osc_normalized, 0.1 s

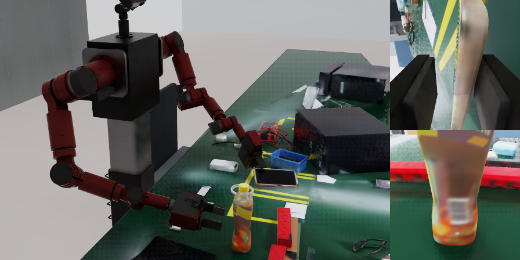R 577 -509 103, 96 19 -21, 20 -98 0, 78. L 606 -2 60, 62 -64 -45, -31 33 -89, 23. Camera 943 -1741 866, -32 88 -34, 94 34 0

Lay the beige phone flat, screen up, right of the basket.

[0.000, 0.000, 0.000, 0.000, 0.000, 0.000, -1.00, 0.002, -0.001, -0.007, 0.030, 0.027, 0.000, -0.01]
